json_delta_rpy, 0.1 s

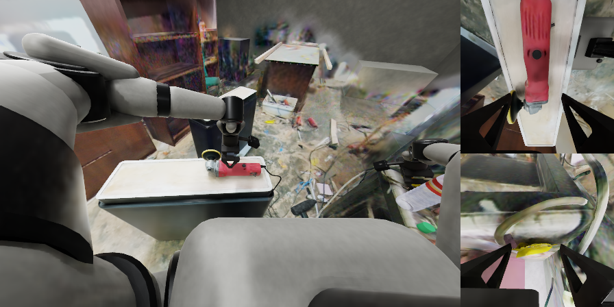R 374 -729 734, -17 -53 -83, 89 -44 10, 89. L 435 57 795, 0 0 -100, -100 -1 0, 89. Base. Camera 63 61 1202, 70 -1 -71, 0 -100 1

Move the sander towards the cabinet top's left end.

{"right": {"position": {"x": -2.7, "y": 0.2, "z": -0.8}, "rotation": {"roll": -0.5, "pitch": 0.8, "yaw": 0.1}, "grip": 1.00}, "left": {"position": {"x": -0.1, "y": 0.2, "z": -0.6}, "grip": 1.00}}
